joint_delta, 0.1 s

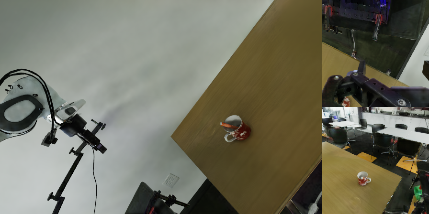R joints 9 -33 11 -145 8 97 8, 276 127 521, -26 -3 -96, -14 99 0, 89. Camera 355 -511 710, 28 86 -44, 46 -52 -72

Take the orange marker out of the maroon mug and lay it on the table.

R475633484586513550550500
